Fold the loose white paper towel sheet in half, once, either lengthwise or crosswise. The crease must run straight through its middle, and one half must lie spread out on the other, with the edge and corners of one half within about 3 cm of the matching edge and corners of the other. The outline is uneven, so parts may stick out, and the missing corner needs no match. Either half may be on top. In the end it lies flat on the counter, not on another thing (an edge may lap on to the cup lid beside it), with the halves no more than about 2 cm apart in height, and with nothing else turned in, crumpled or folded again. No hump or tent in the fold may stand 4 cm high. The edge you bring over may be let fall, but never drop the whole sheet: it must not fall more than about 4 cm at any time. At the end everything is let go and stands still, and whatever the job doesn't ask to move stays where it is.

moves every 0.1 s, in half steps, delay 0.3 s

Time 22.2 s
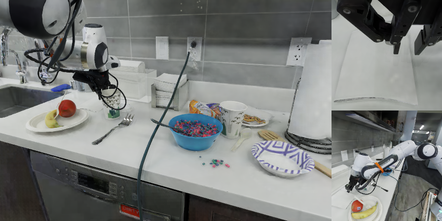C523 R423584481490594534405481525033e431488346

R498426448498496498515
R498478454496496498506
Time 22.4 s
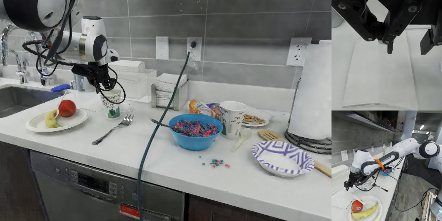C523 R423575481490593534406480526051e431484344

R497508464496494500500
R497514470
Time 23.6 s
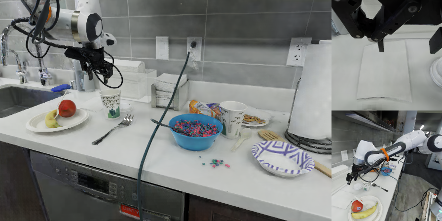C523 R422562474490594532405481524071e430474336

R502502504
R500502504
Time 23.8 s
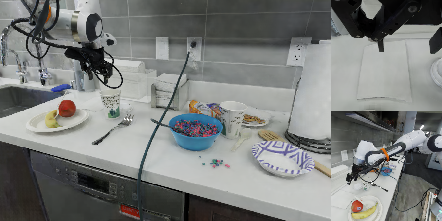C523 R422562474490594533405481524071e430474336

R500502504
R500502504
R500502504
R500502504
R500502504
R500502504
R500502504
R500502504
R500500504
R500500504
R500498504
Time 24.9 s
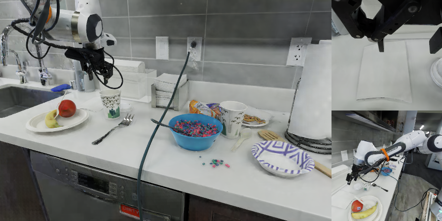C523 R422562474490594533405481524071e430474336

R500498504
hold
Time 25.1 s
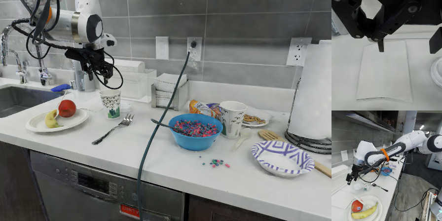C523 R422562474490594533405481524071e430474337

hold
hold
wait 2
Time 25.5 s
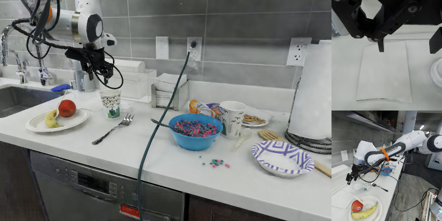C523 R422562474490594533405481524071e430474337

hold
hold
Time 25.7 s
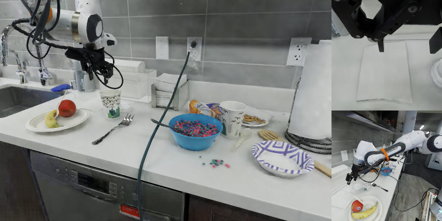C523 R422562475490594533405481524071e430475337

hold
hold
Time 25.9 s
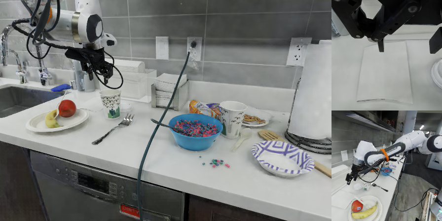C523 R422562475490594533405481524071e430475337

hold
hold
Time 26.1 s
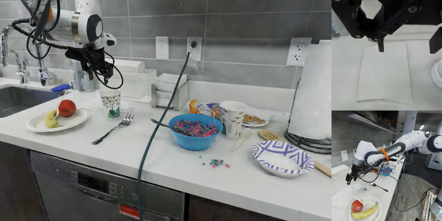C523 R422562475490594533405481524071e430475337

done
